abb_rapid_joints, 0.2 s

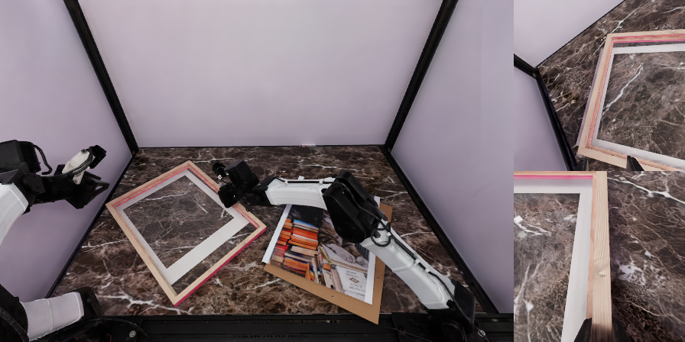R joints 57 153 124 -7 7 5, 437 142 30, 58 57 -58, 70 -71 0, 14. L joints 27 60 51 -36 33 52, 302 444 210, 76 -23 -61, -49 -82 -30, 27. Camera -177 16 671, 75 1 -66, 0 -100 -1
T_ROB_R: MoveAbsJ [56.8,152.9,123.6,-6.8,6.5,4.6], vmax, fine, tool0;
T_ROB_R: g_MoveTo 14.1;
T_ROB_L: MoveAbsJ [26.8,60.1,50.6,-36.3,33.4,51.6], vmax, fine, tool0;
T_ROB_L: g_MoveTo 26.8;

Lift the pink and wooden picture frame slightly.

T_ROB_R: MoveAbsJ [57.0,154.3,122.2,-3.1,7.9,4.6], vmax, fine, tool0;
T_ROB_R: g_MoveTo 0.0;
T_ROB_L: MoveAbsJ [26.8,60.1,50.7,-36.3,33.5,51.5], vmax, fine, tool0;
T_ROB_L: g_MoveTo 27.9;
